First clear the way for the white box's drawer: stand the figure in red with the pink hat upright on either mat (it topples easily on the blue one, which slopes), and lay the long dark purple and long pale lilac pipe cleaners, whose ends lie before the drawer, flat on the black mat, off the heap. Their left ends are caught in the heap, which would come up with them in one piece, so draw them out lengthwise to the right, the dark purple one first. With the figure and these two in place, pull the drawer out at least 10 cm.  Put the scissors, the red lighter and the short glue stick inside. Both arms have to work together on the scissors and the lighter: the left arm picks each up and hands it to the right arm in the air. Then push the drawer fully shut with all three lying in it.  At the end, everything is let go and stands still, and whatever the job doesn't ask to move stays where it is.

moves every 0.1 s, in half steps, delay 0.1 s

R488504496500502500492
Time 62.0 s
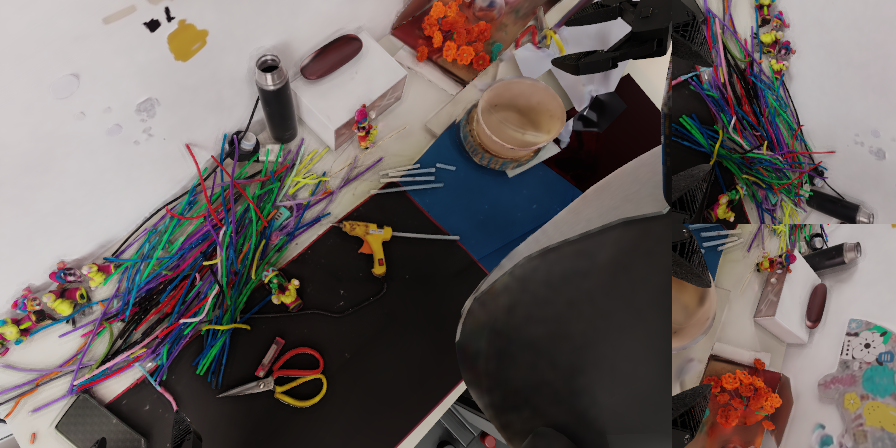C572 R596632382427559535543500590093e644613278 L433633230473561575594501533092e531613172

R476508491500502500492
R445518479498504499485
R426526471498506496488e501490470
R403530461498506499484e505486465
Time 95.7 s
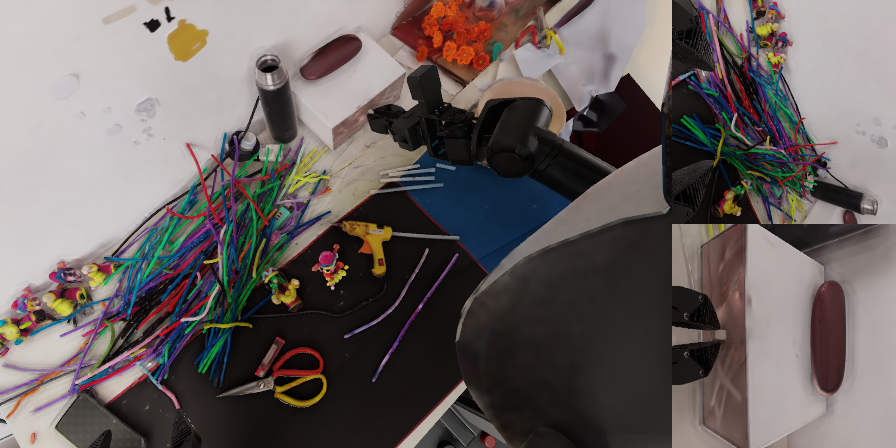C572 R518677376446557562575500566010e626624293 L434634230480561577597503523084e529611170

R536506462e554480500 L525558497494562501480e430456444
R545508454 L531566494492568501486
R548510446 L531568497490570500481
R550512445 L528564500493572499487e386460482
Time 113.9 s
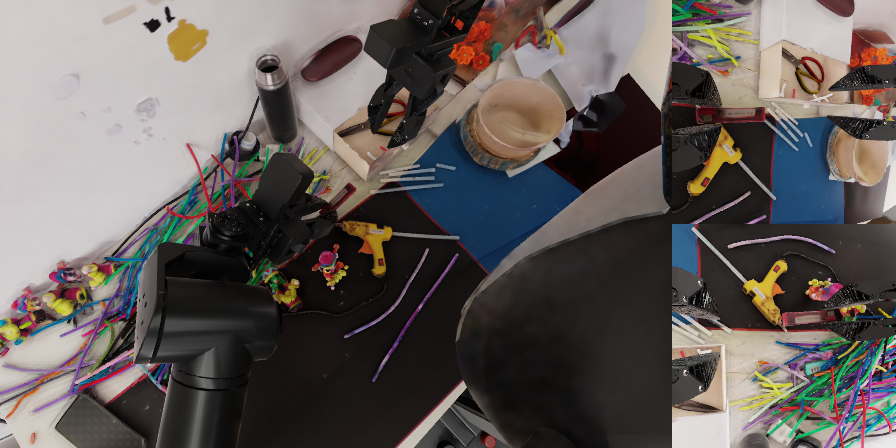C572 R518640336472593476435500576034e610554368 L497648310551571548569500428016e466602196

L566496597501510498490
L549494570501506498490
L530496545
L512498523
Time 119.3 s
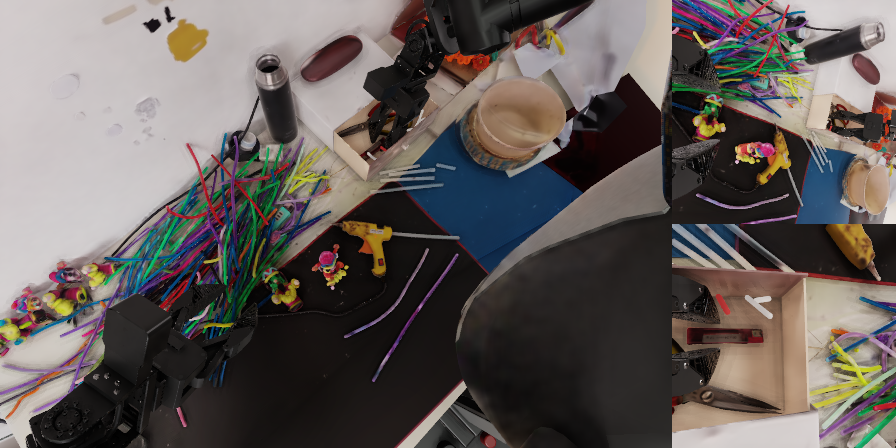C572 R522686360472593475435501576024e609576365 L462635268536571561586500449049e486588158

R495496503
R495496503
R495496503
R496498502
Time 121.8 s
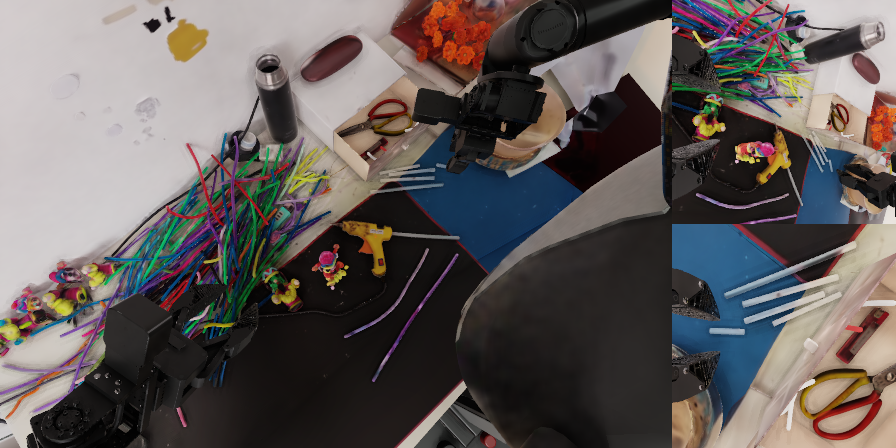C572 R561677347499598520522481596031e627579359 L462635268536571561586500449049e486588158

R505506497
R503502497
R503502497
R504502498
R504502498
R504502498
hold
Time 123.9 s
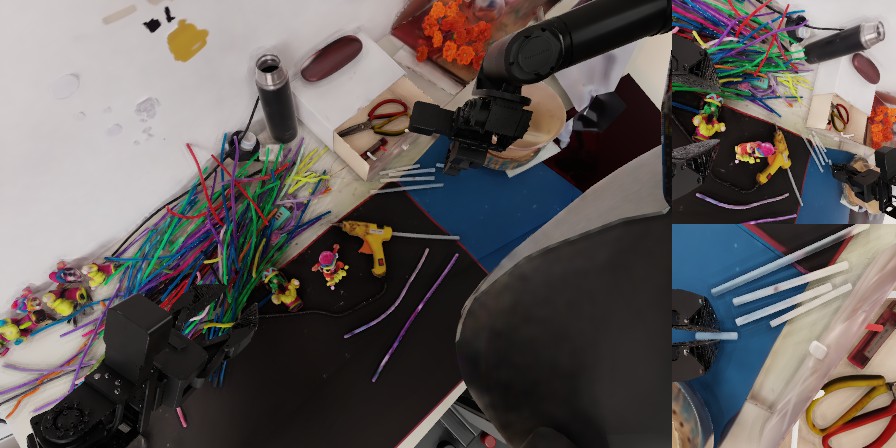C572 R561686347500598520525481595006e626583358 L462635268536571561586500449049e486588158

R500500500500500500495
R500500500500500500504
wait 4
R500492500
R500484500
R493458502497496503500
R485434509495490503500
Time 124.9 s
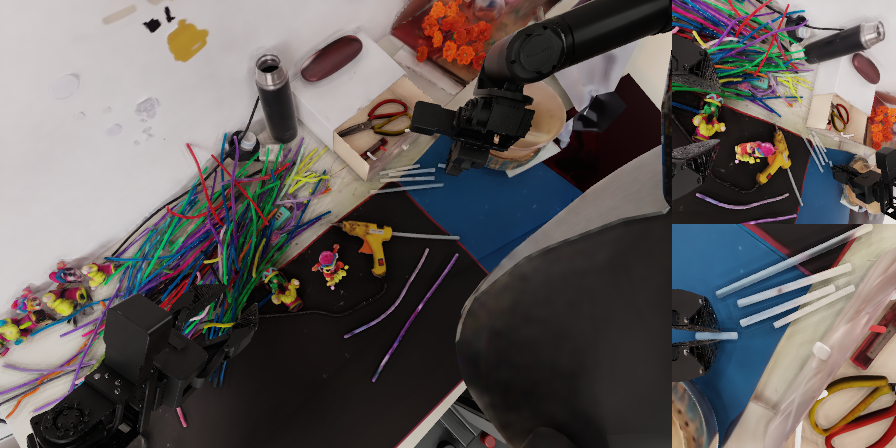C572 R562684346500598519525482595006e626582358 L462635268536571561586500449049e486588158

R468412521491478505500
R453402529487466507500
R434414557486460512500
R423432579483456512500
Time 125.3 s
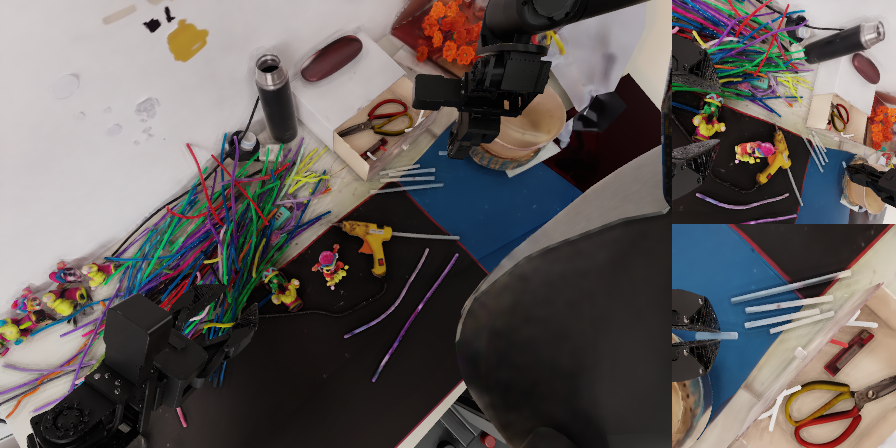C572 R557669348495600508506493600006e625575361 L462635268536571561586500449049e486588158

R415458596483458512500
R410476605478452511500
R416500607479454506500e448450523
R421518611481452505500e438464519
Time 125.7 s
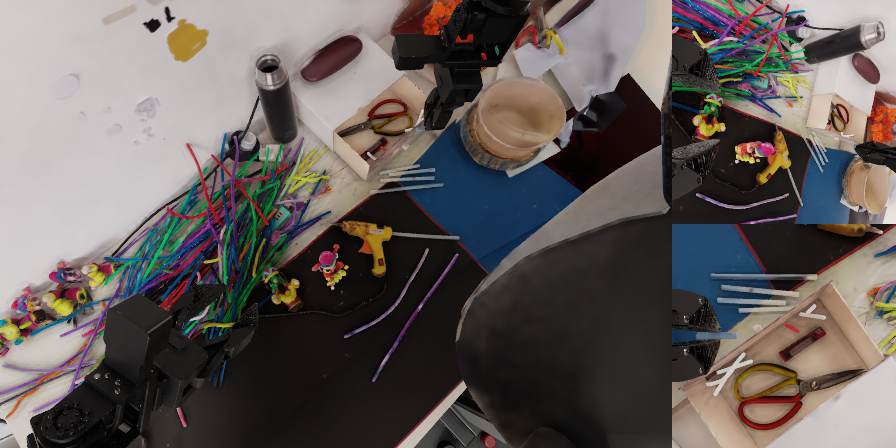C572 R544665360487599496486503599006e619571364 L462635268536571561586500449049e486588158

R446546593487460500500e440490514
R474572571494470495500e446516503
R499578533499488494500
R505570504
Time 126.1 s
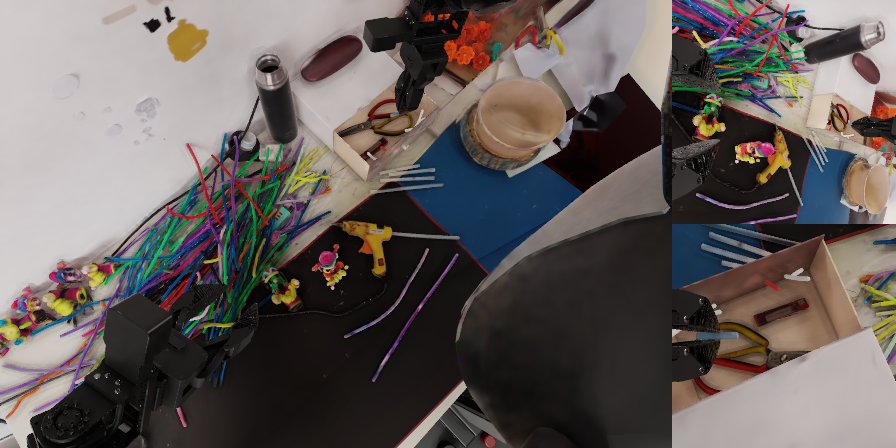C572 R534674374487598486466509594006e611571366 L462635268536571561586500449049e486588158

R504552498
R503540500
R500524500
R500514500
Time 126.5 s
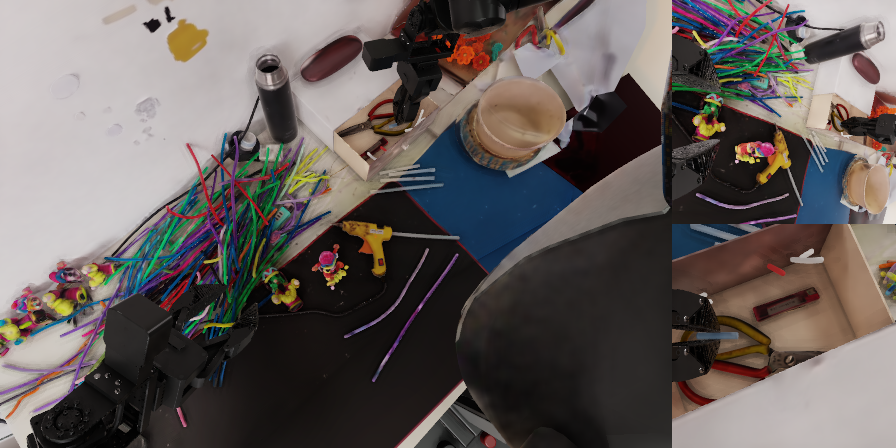C572 R535684374488598486466509594006e608575365 L462635268536571561586500449049e486588158

R496504502500500500514
R497500500500500500510
R497498500500500500507
hold
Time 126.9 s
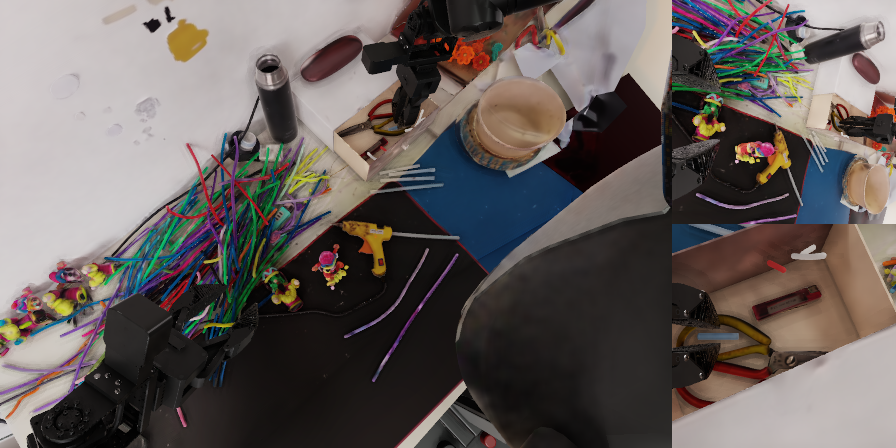C572 R535685374488598486466509594014e608576365 L462635268536571561586500449049e486588158

hold
hold
R499490502
R499480502
R498456499502506504500
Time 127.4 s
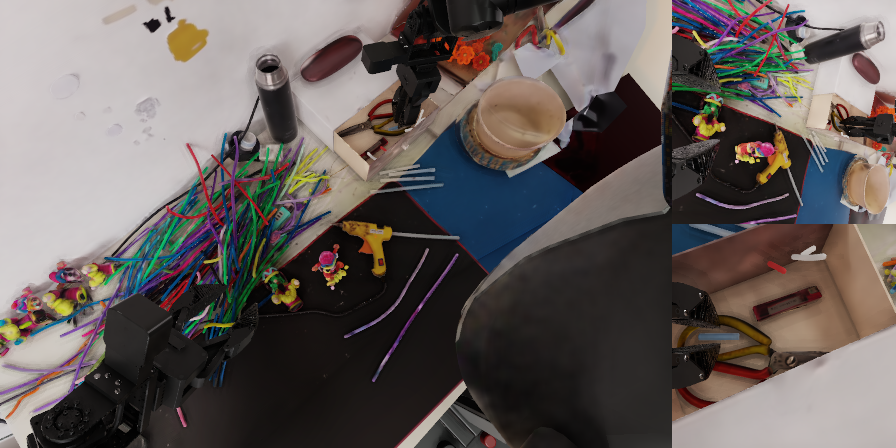C572 R535685374488598486466510594015e609575365 L462635268536571561586500449049e486588158

R497438497504512508500
R493418489506530521500
R492408478509546530500
R500430456508548535494
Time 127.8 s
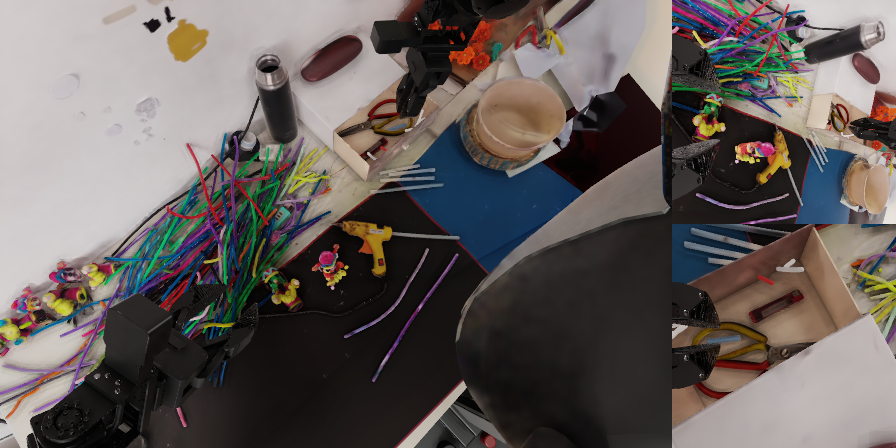C572 R534672372477597493482503598015e618572364 L462635268536571561586500449049e486588158

R501462460505532522494e573512474
R511476448504534521493e569508468
R500478464503528518500
R516502436504536521495
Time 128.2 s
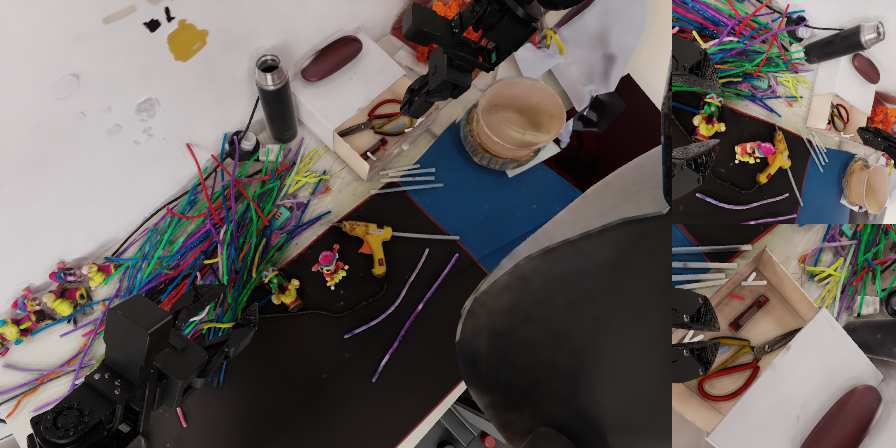C572 R533662365459591506509497600006e634573359 L462635268536571561586500449049e486588158

R503506420509554533495
R523546392503556531500
R523570401503554531500
R516582433501540521500
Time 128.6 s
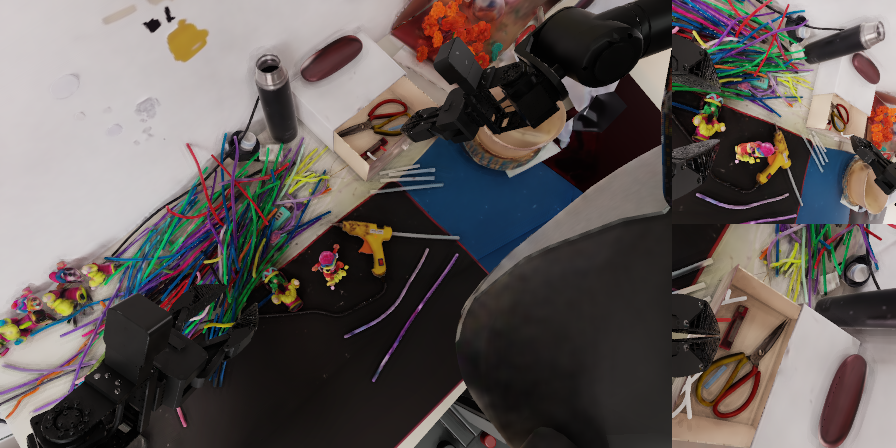C572 R532664354444576533547495588000e643577351 L462635268536571561586500449049e486588158

R508586455497526513500
R488556508501514506504e489558468
R482538519e488536483
R469510545
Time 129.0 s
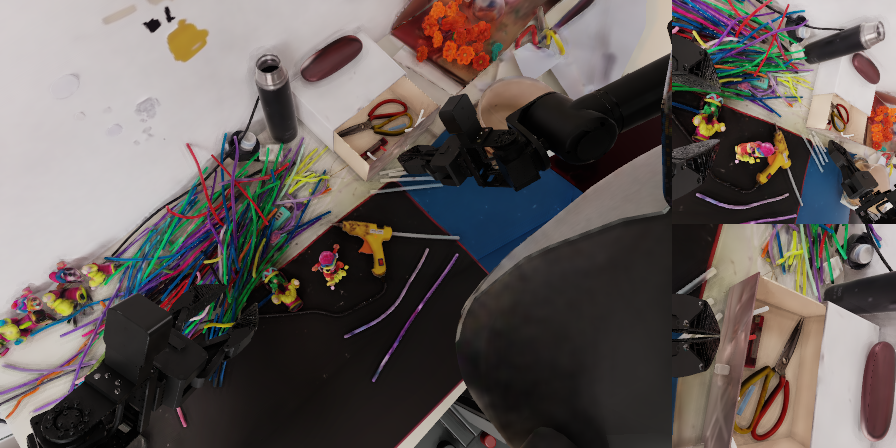C572 R531677348444572542560500580000e642591344 L462635268536571561586500449049e486588158

R464502548
R455496556
R450494562
R450494562
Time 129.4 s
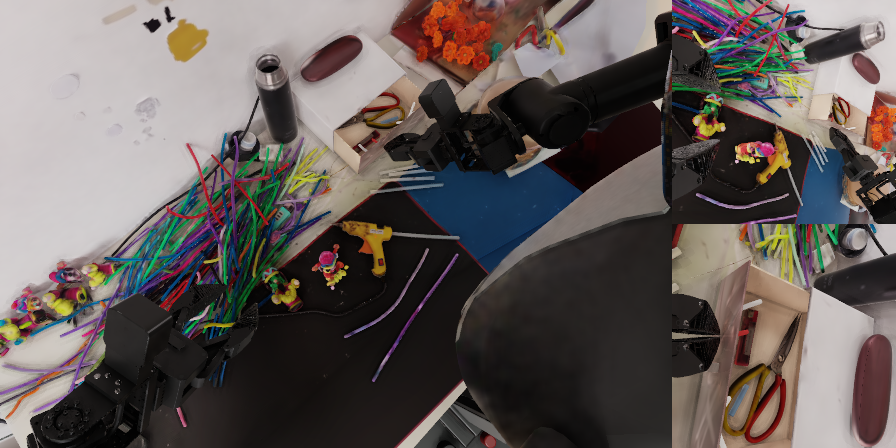C572 R524679357444572541560501580000e638594345 L462635268536571561586500449049e486588158

R450494562
R458492556
R465492546
R475496534e483514496
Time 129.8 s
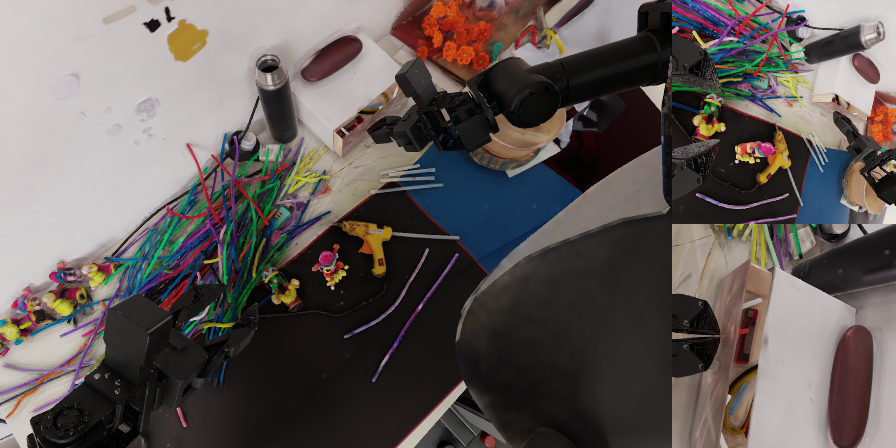C572 R516678367444572542560500580000e631596347 L462635268536571561586500449049e486588158

R480496525e487514494
R489498517
R494500511
R495498509
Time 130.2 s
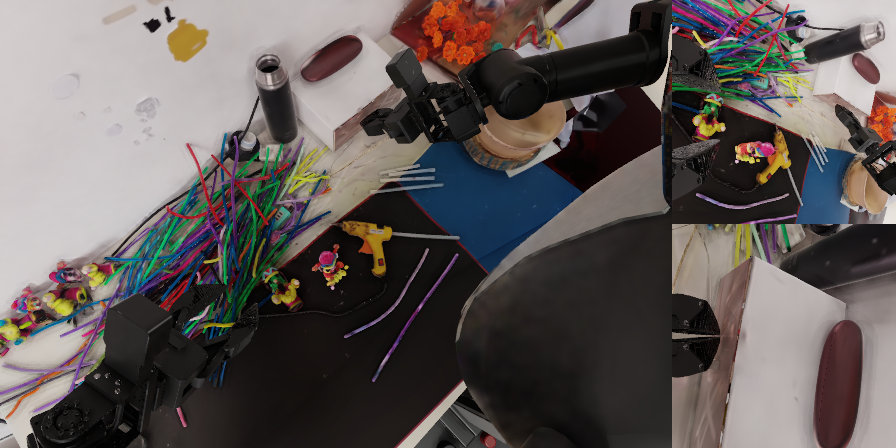C572 R513678371444572542560500580000e629598347 L462635268536571561586500449049e486588158

R495496506
R497496503
R499498504
R499498504
R499498504
R499498504
R499498504
R499498504
R499498502
hold
R503498497502500501514
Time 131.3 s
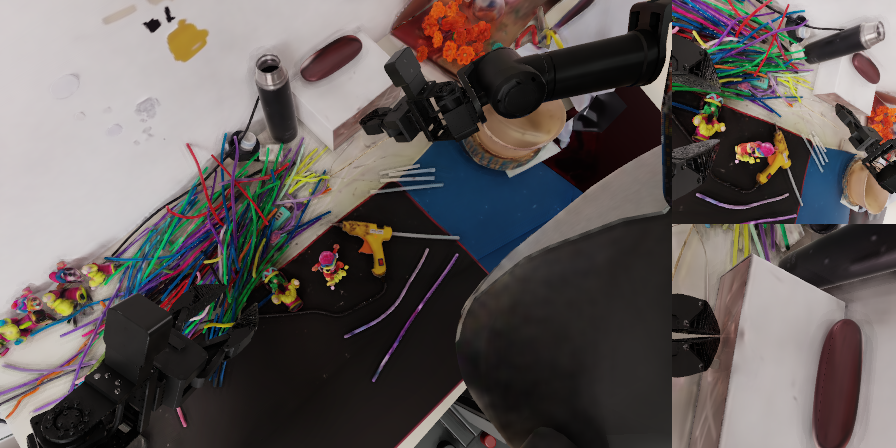C572 R512678371444572542560500580000e628598347 L462635268536571561586500449049e486588158

R508498491502500501505
R523492478500500500520
R536488465498500499517
R547468458498500499537
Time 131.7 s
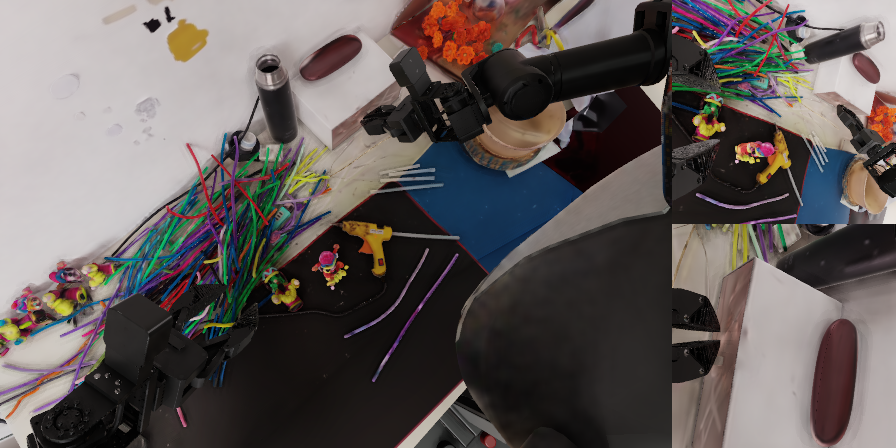C572 R514676370444570544561500579012e631597347 L462635268536571561586500449049e486588158

R553452453497498497528
R552444457498498499524
R550444461498498499512
R538462466498498499506
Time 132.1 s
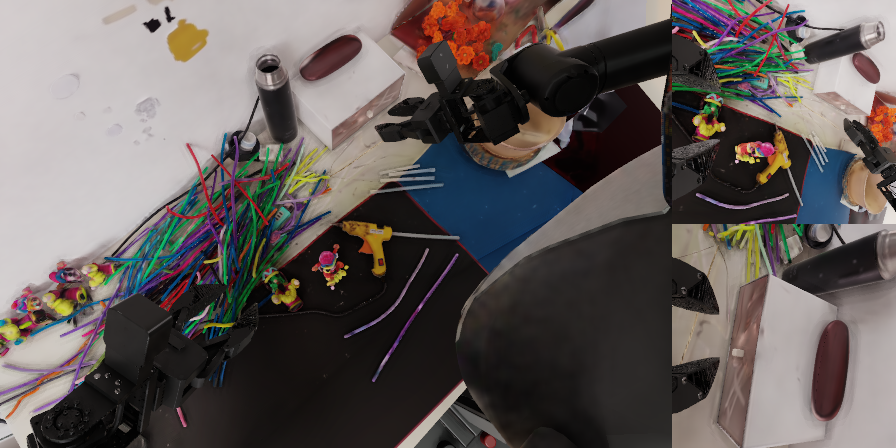C572 R524665364444570544561500579046e640589348 L462635268536571561586500449049e486588158

R524476476e525480494
R514494483
R509502489
R506506492
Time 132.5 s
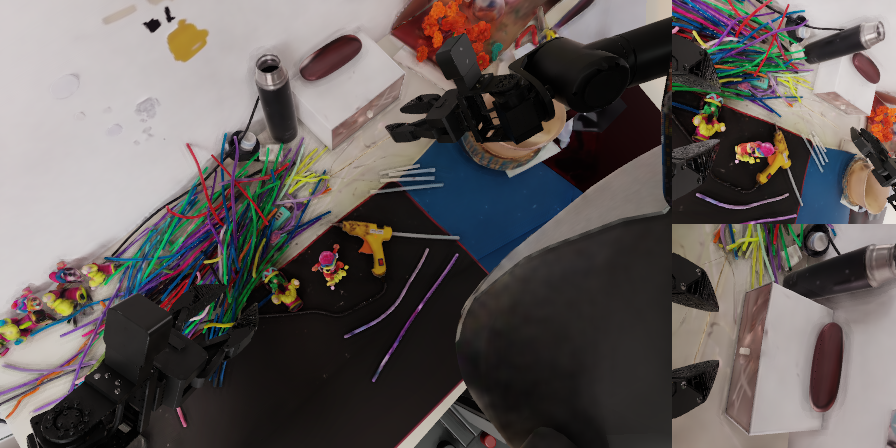C572 R527660361444570543561500579050e644585347 L462635268536571561586500449049e486588158

R506506492
R505506491
R505506491
R502504494
R503504497
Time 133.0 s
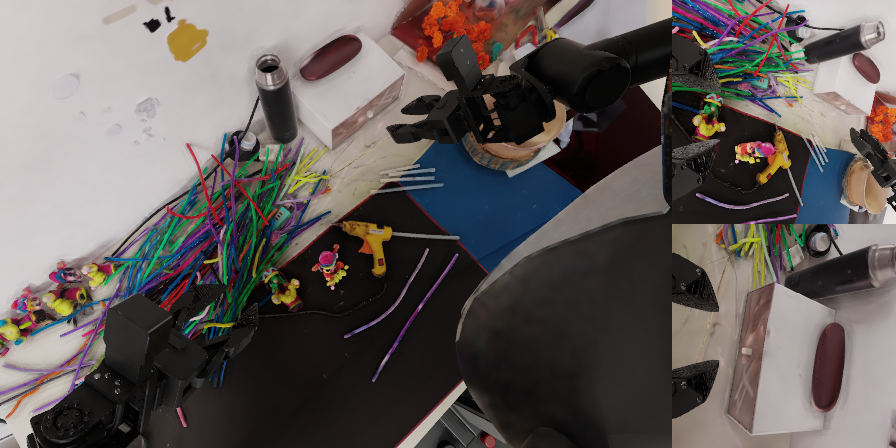C572 R528660360444571543561500579050e644584347 L462635268536571561586500449049e486588158

hold
hold
hold
hold
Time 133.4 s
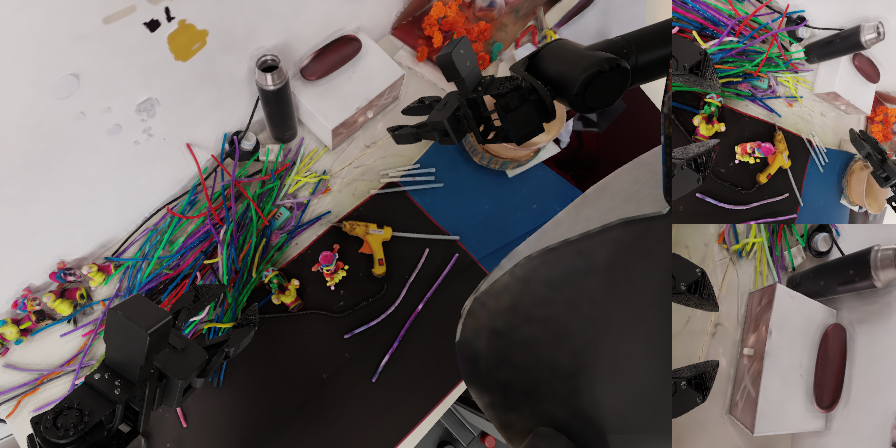C572 R528661360444571543561500579050e644584347 L462635268536571561586500449049e486588158

hold
hold
hold
hold
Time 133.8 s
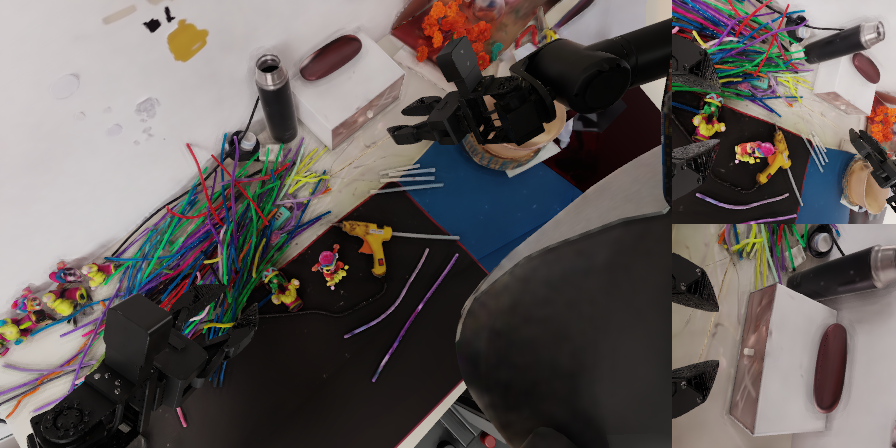C572 R528661360444571543561500579050e644584347 L462635268536571561586500449049e486588158

hold
hold
hold
hold
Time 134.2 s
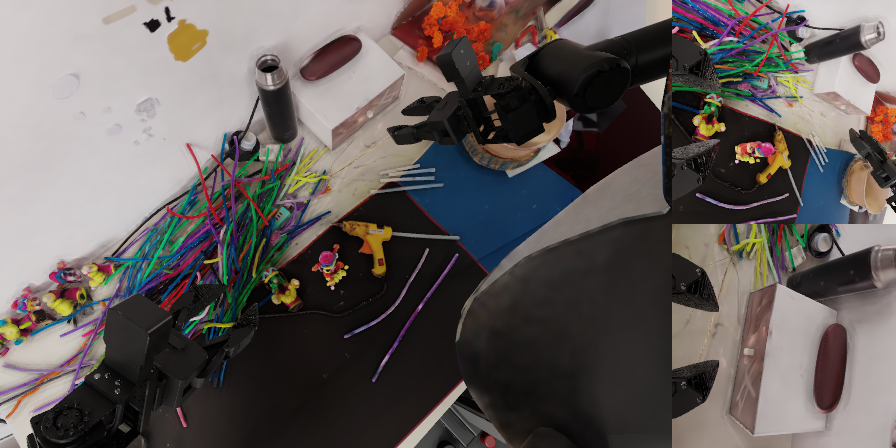C572 R528661360444571543561500579050e644584347 L462635268536571561586500449049e486588158

hold
hold
hold
hold
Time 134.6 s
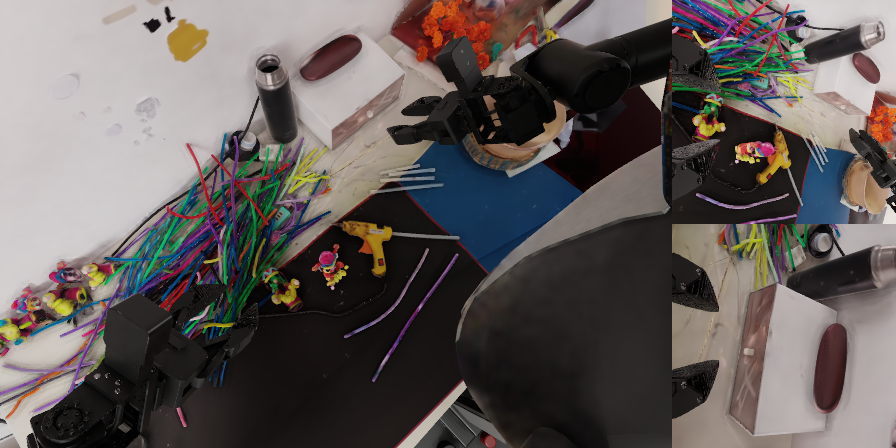C572 R528661360444571543561500579050e644584347 L462635268536571561586500449049e486588158

done
